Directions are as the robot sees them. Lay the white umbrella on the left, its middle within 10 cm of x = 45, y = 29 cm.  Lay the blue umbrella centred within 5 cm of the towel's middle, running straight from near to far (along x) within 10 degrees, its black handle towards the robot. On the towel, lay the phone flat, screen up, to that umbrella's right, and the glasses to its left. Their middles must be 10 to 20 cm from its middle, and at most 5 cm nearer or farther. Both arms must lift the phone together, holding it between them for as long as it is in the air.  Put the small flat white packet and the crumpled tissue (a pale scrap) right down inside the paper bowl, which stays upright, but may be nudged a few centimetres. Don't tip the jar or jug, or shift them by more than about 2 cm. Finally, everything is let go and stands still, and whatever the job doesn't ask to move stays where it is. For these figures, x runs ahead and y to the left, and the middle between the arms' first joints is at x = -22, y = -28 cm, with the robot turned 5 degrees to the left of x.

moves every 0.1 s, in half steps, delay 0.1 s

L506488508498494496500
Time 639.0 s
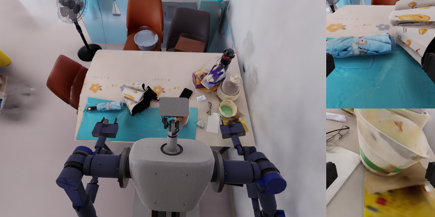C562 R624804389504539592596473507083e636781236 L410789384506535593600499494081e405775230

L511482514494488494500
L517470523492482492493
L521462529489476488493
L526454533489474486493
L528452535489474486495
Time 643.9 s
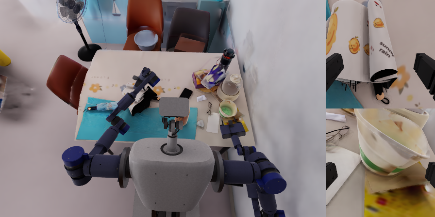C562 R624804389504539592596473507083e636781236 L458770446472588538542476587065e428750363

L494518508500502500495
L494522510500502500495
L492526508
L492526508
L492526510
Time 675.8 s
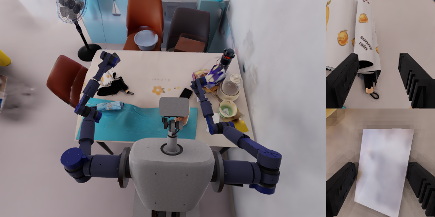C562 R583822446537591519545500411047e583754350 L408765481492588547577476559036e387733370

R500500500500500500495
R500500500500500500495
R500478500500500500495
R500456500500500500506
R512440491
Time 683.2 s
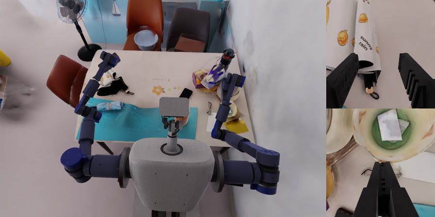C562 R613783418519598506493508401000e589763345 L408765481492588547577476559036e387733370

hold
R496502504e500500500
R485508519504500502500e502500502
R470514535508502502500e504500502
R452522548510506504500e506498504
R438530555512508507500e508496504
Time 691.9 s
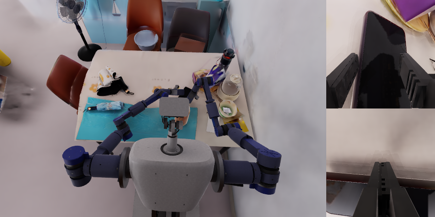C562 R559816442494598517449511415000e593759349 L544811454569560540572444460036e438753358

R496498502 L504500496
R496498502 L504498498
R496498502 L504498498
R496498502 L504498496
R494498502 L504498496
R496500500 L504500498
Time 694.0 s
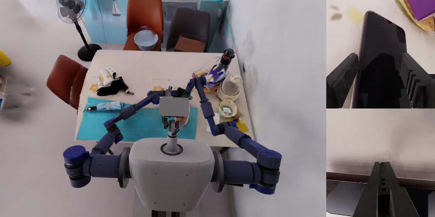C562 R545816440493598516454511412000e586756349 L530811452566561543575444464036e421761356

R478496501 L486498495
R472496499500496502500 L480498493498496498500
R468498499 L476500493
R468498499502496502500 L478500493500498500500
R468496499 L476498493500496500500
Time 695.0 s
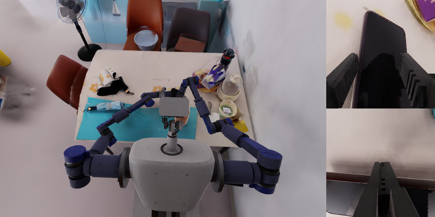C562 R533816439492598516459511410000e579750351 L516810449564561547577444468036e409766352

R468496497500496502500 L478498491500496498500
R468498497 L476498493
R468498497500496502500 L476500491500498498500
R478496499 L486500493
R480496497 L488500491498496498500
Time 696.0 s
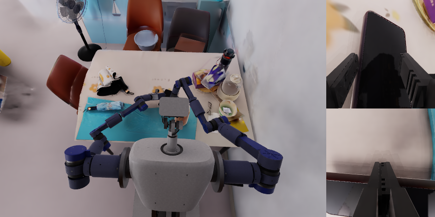C562 R520816436492598515463511408000e572746350 L503810445561561551578445472036e398771345

R478496497 L488500491
R480498493502496502500 L489500488
R475498487 L483498483500498498500
R473498485500496502500 L481500481500496498500
R473498485 L483500481
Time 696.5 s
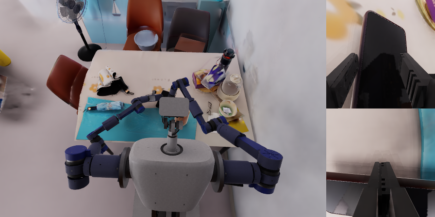C562 R515815434491598515466511407000e570746349 L498810443560561552579445474036e394773341

R473498485500496500500 L483500479498496498500
R473498485 L483498479
R480498491500496502500 L491498484
R483498489 L493500484500496498500
R481498483500496502500 L491500478
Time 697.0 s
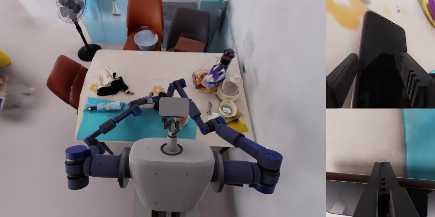C562 R510815430490598515469511406000e568746348 L493810438558560554580444477037e390776336

R479500479 L489500474498498498500
R479498479500496502500 L489498474498496498500
R479498479e506510496 L489500474
R479498479502496502500e506510496 L489500474500496498500
R485498487 L495498482
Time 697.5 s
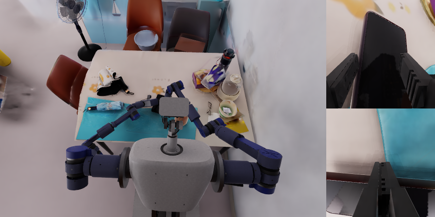C562 R506815424490598515472512405000e568749345 L489810432556560556581444479037e387778329

R487500485500496502500 L497500478
R485498479 L497500474498498498500
R487498477500496502500 L497500472
R487500477 L497498470498498498500
R485500477500496500500 L497500470500496498500
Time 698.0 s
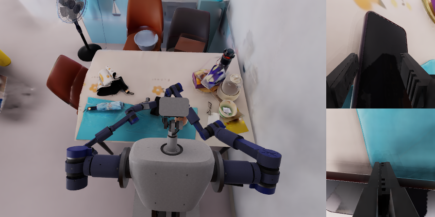C562 R504815419489598514474511404000e568753343 L486810427555561557581445481037e385780324

R487498475 L497500470
R489498482 L499500478
R489500484500496502500e512508499 L501500480498498498500
R489498478e514512497 L501498474
R491498474 L501498470498496498500
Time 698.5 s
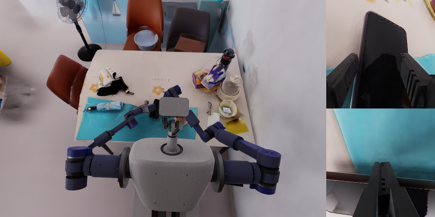C562 R502815413490598514476511404000e569756340 L485810421554561558582445482037e384783318

R489500474500496502500 L499500470
R489500474 L501500470500498496500
R491498474500496502500 L501500470
R491498482 L503500478
R491500484 L503500478498498498500
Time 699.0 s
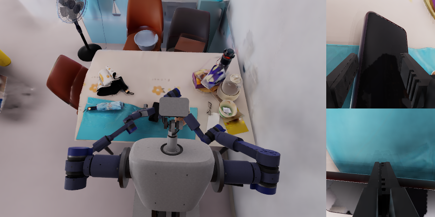C562 R501815407489598514479511403000e570760337 L483810414553560560582444484037e383785311

R489500478500496502500 L501498472
R489498474 L501498470500496498500
R489498474 L501498470
R489500474500496502500 L501500468
R491500474 L501500470498498498500
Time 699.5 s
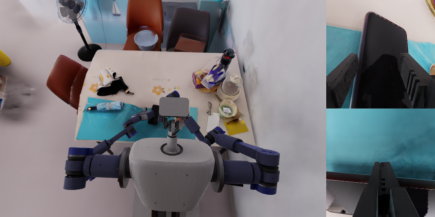C562 R500815401489598513480511403000e571763334 L482810407551561561582445486037e383786304

R491498482 L503500478
R491500484500496502500e510506500 L503502478498498496500
R491502480e510508498 L501502476
R491504480 L503502476
R491502482 L503502478500498498500
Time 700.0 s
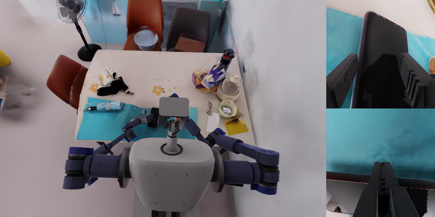C562 R499816395488598513483511402000e573765332 L481811401550561562582445488037e382787298

R491502484502498502500 L503502480
R491502484 L503502482
R491502486500496502500 L503502484
R491502488 L503500484498498496500
R494500490 L503500486
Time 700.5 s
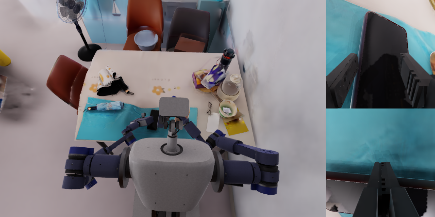C562 R498817391488598513484511402000e573768330 L480812397549561562583445489037e382788293

R494500490 L505500488
R492502492 L506502490
R494504494 L506502490
R494504494 L506502492
R494502496 L506502492
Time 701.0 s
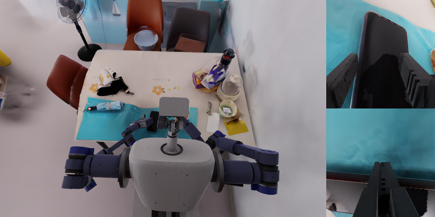C562 R498818389488598513484511402000e573769329 L479813395549561563583445489037e382788290

R494502496 L506502492
R492502496 L506504492
R494504496 L506502494
R494504494 L506502494
R494502494 L506502492
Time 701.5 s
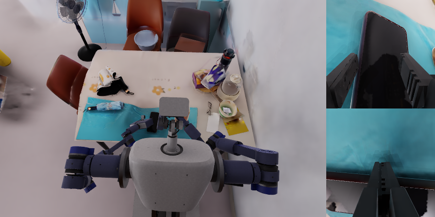C562 R497819388488598513484511402000e574769328 L479814394549561563583445489037e381788288

R494502496 L506502492
R492504496 L504504494
R492504496 L504502494
R494502496 L506502492
R494500498 L506500494
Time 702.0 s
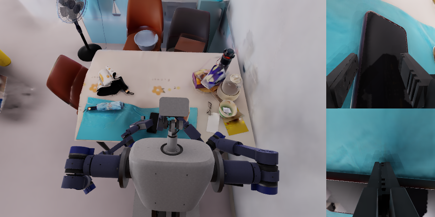C562 R497820387488598513484511402000e574770327 L479815393549560563583445489037e381788287

R494498500 L506500496
R494498500 L506500496
R494498500 L506500496
R494498500 L508500496
R494498500 L506500498
R494498500 L506500498
R494498500 L506500496
R504504502 L496502498
R514510503 L486504501
R512508503 L490504500
R514502501 L488500501
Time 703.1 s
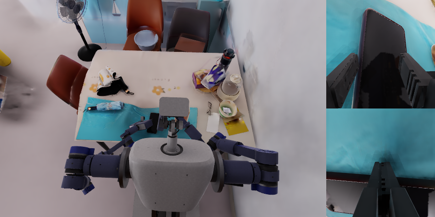C562 R497820387486598514485512402000e575771327 L479815392551560562581443489036e379787286

R516496499 L486496503
R516474497 L486472503
R512452497 L486450501
R511432520502492498508 L472432509502506504507
R510418542504486498508 L457420516502512508507
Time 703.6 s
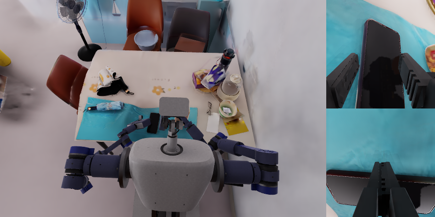C562 R501813387486598514486512402001e577770328 L475808392551560561581443489038e375785289

R507418558506484500512 L443418525503518512515
R505422568508480500508 L437420527503522514512
R505424570508478500511 L433420529503522514516
R503422572508478500509 L433420529503522514512
R503422572508478498512 L435424529503520512514
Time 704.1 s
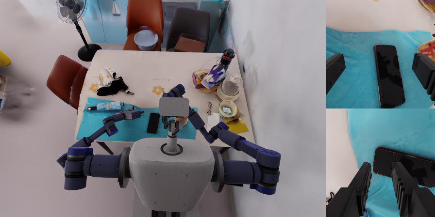C562 R503792403484597517505518402020e576759342 L459787397555566552583452472064e357772307

R505422570508478498509 L439426529503518512511
R504444548506486500512 L463454518500510508509
R501470526502494500509 L484480509500504502506
R501480518502494500500 L492492502
R501480520502494500500 L492490502500502502500
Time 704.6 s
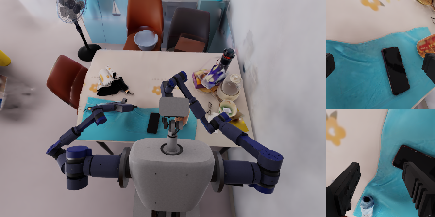C562 R503778416482596519520523405039e576746351 L449775401556569546582458461081e347761317

R503480520502494500500 L492490504502504504500
R503480518502494500500 L492490504
R501480520502494500500 L492492502500502502500
R501484516 L494492502
R501484514502496500507 L496496502508510506500
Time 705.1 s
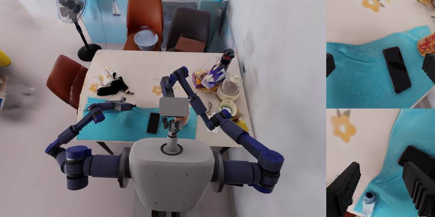C562 R504772421481596520525525406039e576741354 L448772402556570545582460459081e346759318

R501482516502494500508 L498500502515520511500
R503482516 L498502500513518511500
R503484516502496498500 L500498500513516511500
R501484514 L500498500512514509500
R501486512500496500500 L498500502512512507500
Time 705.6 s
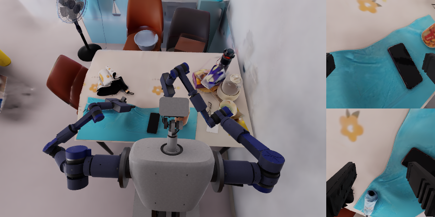C562 R504768425481596521529526408047e575737356 L447772403556570544578474443081e344756319

R500488510502496500500 L498502500510512508500
R500490510502496500500 L500500500508512508500
R500492510 L500500500508510508500
R500492508 L500500500506508506500
R500494504 L500500500504506504500
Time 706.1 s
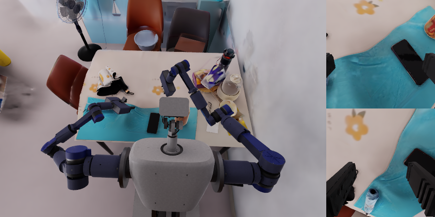C562 R504765428480596521532527409047e575733358 L447772403556570545573485433081e343754319

R502494506500498500500 L500500502506508506500
R502494506 L500500502510512508500
R500494506502498500500 L500498500510512508500
R500494506 L498500500508512508500
R500496504 L498500500508510508500
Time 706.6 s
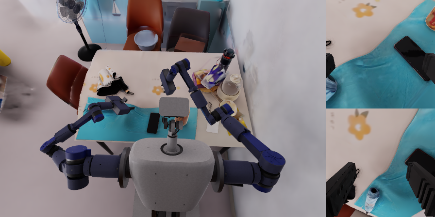C562 R504763429479595522533528410047e575732358 L447772403556570545566495425081e342753319

R500496504500498500500 L500500500508510508500
R500496504 L500500500508510506500
R500496506 L500500500508510506500
R502496506500498500500 L500500500508510508500
R502494504 L500500502508510508500
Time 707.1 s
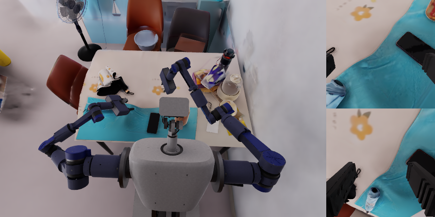C562 R504762430479595522534528410047e575730359 L447772403556570545558505419081e341752320

R500496504500498500500 L500500502508510506500
R500496504 L498498500508510506500
R500494504500498498500 L498500500508510508500
R500496504 L500500500504506504500
R500498502512456489500
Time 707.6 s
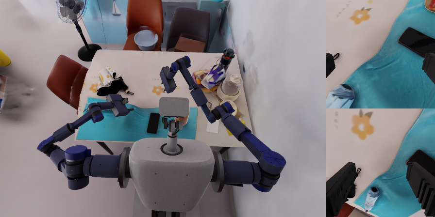C562 R504761431479595521536528411047e575728360 L446772403556570545550515415081e340750320

R502500500521412481500
R502502502512450489500
R502502502500494498500
hold
hold
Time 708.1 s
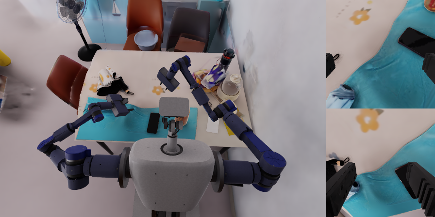C562 R504760432479595522568530434047e577727361 L447772403556570544549515414081e340750320

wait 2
L492510506500500504500e502500504
L473536523497502516500e505496518
L446566542491506530500e512490536
L420580556488510541500e516484547
L401584561482514545500e519478557
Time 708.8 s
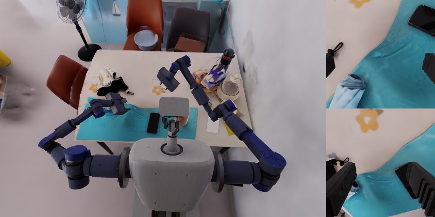C562 R504761432479595522568530434047e577727361 L437783409545580539543520412081e342748325

L386578555478516547500e521472561
L380560545474516545500e523466563
L381538535472518541500e523464561
L389518525471518533500e520462553
L409502514475514525500e518464543
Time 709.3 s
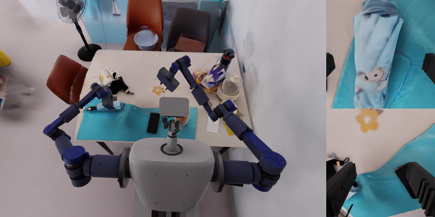C562 R504761432479595522568530434047e577727361 L406800421511599513519511402081e348740341

L432494509481508517500e513472531
L460492506488504509500e509482520
L486494503e502494508
hold
hold
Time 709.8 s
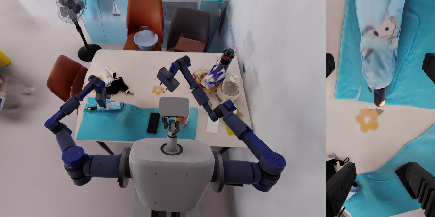C562 R504761432479595522568530434047e577727361 L393800422500600500512500401081e350735347

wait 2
L500512498
L502524500
L502528500
L500524498
L500524498
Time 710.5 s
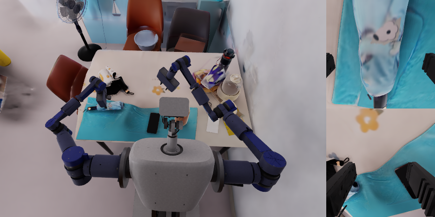C562 R504761432479595522568530434047e577727361 L393804422500600500512500401081e351736347

L500528500
L500528498
L500528498
L500528500
L502518500
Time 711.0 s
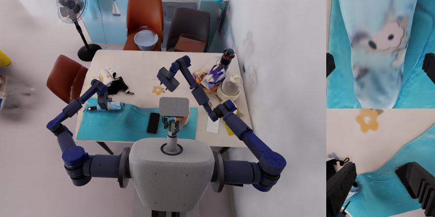C562 R504761432479595522568530434047e577727361 L393811422500600500512500401081e351739346

L502520498
L500526498
L500526498500502500500
L500514500500502500460
L500502500500500500460
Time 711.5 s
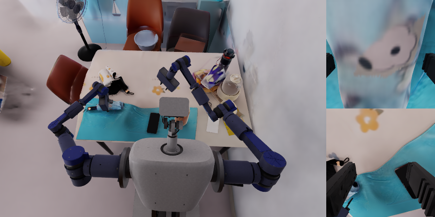C562 R504761432479595522568530434047e577727361 L393817422500600500511500401074e352741345

L502500500500500500460
L500500500500500500460
L500500500500500500460
L500500500500500500460
L500478500
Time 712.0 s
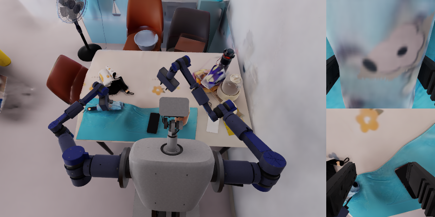C562 R504761432479595522568530434047e577727361 L393817422500600501511501401062e352741346

L502458498
L516446495
L530440491
L530452491
L526466493
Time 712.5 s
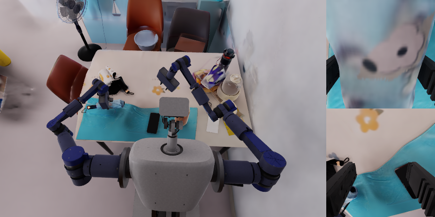C562 R504761432479595522568530434047e577727361 L397806420500600500511500401062e352738347

L514484495
L504496500
hold
hold
L504500502e504502502
L516500503502494502490e514512505
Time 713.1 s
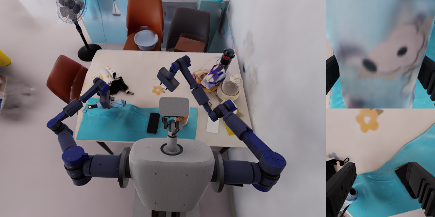C562 R504761432479595522568530434047e577727361 L400803419500600500511500401062e353738348

L534502506504488504490e529526511
L552504510504486504490e545540514
L568506509506480502490e557550513
L580506506510474500490e566560509
L584506500510468500490e578568504
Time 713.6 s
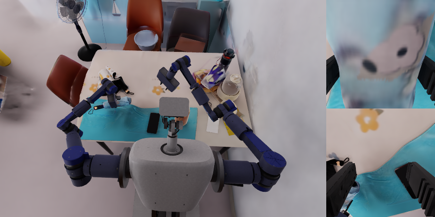C562 R504761432479595522568530434047e577727361 L413803422497600505527506404062e364747350

L588508494508460498490e590572498
L590510488508456494490e598574490
L585512478506452492490e601572479
L579514468502446492490e607568471
L572516461498444492490e607562465
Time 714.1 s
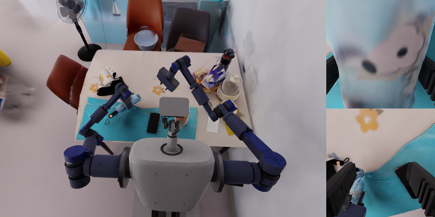C562 R504761432479595522568530434047e577727361 L436805418497599511570510430062e390767346

L564518453496444492490e602556457
L554520450494446492490e596548452
L544522446492450492490e588540450
L536522448492456494490e576530455
L528518455490462496490e562520461
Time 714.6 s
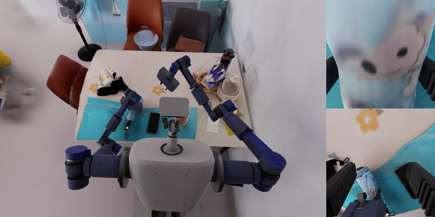C562 R504761432479595522568530434047e577727361 L448810407499600505595502469062e413779336

L520514463492472498490e547512472
L513508477496486498490e525508483
L506502492e510502494
hold
hold
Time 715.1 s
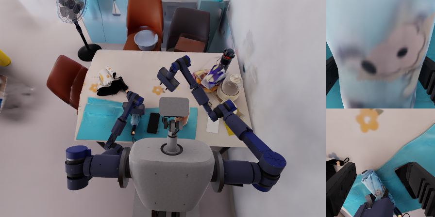C562 R504761432479595522568530434047e577727361 L452812400500600500599500486062e422782330

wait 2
L500512500
L500524500
L500524500
L500520500
L500512500500500500519
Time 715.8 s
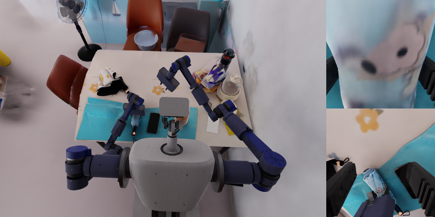C562 R504761432479595522568530434047e577727361 L452816400500600500599500487062e421783329

L498502500500500500519
L498500498500500500513
hold
hold
hold
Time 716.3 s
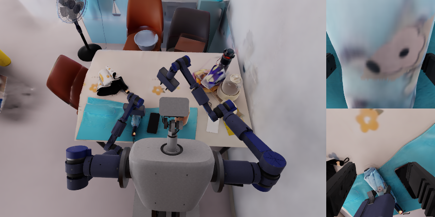C562 R504761432479595522568530434047e577727361 L452817400500600500599500487079e421782329

L500474500
L500446500
L498422504502506498500
L494406506504510496500
L486420511508520490490e470482535
L481438513511528485490e451490524
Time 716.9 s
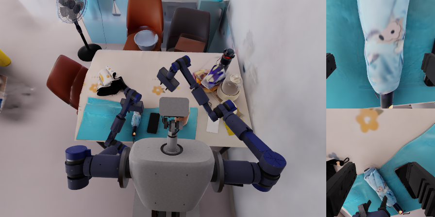C562 R504761432479595522568530434047e577727361 L451799401503600502598498480077e421779335

L477448513511528485489
L478452511511526485492
L482464509510520490493
L486474507506514494495e459490514
L494486504502506496500e466492512
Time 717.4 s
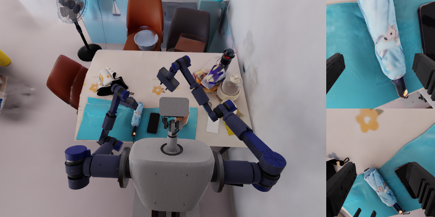C562 R504761432479595522568530434047e577727361 L446787404516598509589489457062e412777340

L496496502
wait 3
R508506504502500498500e504508500
R531526517506500496500e518530497
R561552529512500493500e536558490
R592576538516500489500e553584482
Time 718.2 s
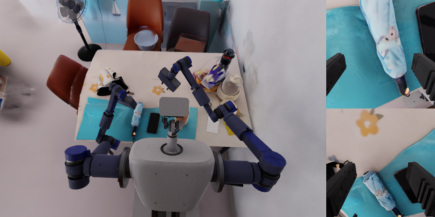C562 R508764434480595525569531435047e580731360 L445786404518598509589488455061e408776341

R620596537519502485500e565602471
R643610526521502481500e576618455
R661616509523500473500e583622436
R672614490523498467500e588620420
R673604470520496465500e590612404
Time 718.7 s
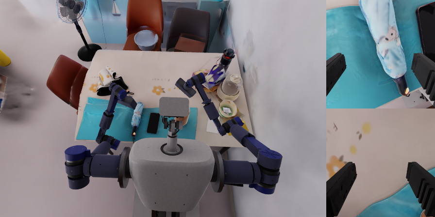C562 R545790441498590544576530442047e599759348 L445786404518598509589488455061e408776341

R668588450520494463500e589600392
R653570435518492461500e587584386
R635550428514492461500e577564388
R611532427512490465500e567548397
R585516434511490471500e558532411
